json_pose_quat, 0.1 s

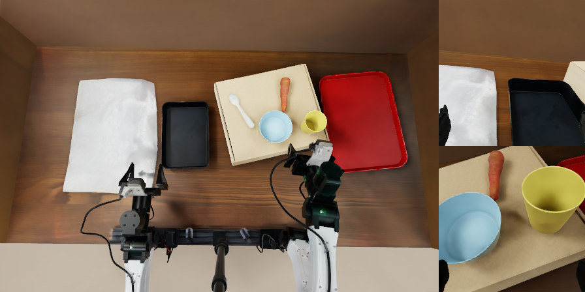R 306 -277 204, 82 0 -57, -9 -99 -13, 95. L 243 242 184, 100 -4 -8, -3 -99 12, 95. Camera 154 0 1056, 18 0 -98, 1 -100 0
{"right": {"position": [0.306, -0.277, 0.204], "rotation": [0.037, -0.883, 0.069, -0.463], "gripper": 0.095}, "left": {"position": [0.243, 0.242, 0.184], "rotation": [0.053, 0.734, 0.028, 0.677], "gripper": 0.095}}

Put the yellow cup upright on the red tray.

{"right": {"position": [0.335, -0.296, 0.222], "rotation": [0.011, -0.912, 0.075, -0.403]}}
